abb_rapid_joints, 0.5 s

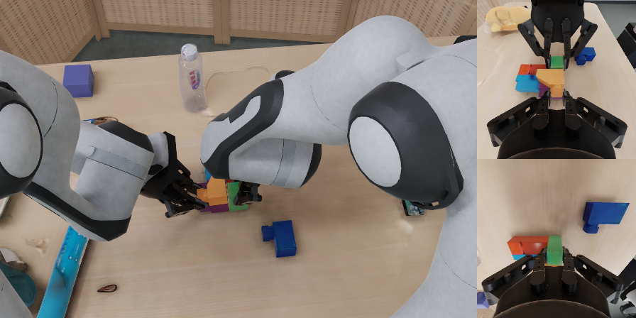R joints 5 16 20 -145 33 163 37, 424 -38 53, 0 27 -96, -100 0 0, 29. L joints 27 24 -41 -142 -67 154 97, 424 46 49, 0 -65 -76, -100 0 1, 23. Camera -152 37 1078, 53 -7 -84, -13 -99 0
T_ROB_R: MoveAbsJ [4.9,16.0,19.7,-144.8,33.3,163.4,37.0], vmax, fine, tool0;
T_ROB_R: g_MoveTo 28.9;
T_ROB_L: MoveAbsJ [27.3,24.3,-41.4,-142.5,-66.9,153.6,97.3], vmax, fine, tool0;
T_ROB_L: g_MoveTo 22.8;

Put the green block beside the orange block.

T_ROB_R: MoveAbsJ [4.0,10.6,17.8,-146.3,31.9,158.9,36.9], vmax, fine, tool0;
T_ROB_R: g_MoveTo 0.0;
T_ROB_L: MoveAbsJ [30.2,11.7,-41.4,-146.3,-64.3,144.4,92.5], vmax, fine, tool0;
T_ROB_L: g_MoveTo 0.0;
